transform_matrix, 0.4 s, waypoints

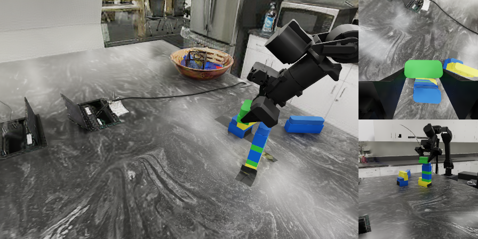R 479 83 192, 56 5 -83, 10 -100 1, 58. Camera 386 575 494, 43 -69 -58, -84 -55 4
matrix: 0.824 0.097 0.558 0.479 0.086 -0.995 0.046 0.083 0.560 0.010 -0.829 0.192; gripper: 0.058

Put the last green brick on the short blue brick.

matrix: 0.828 0.036 0.559 0.471 0.036 -0.999 0.011 0.067 0.559 0.011 -0.829 0.201; gripper: 0.017
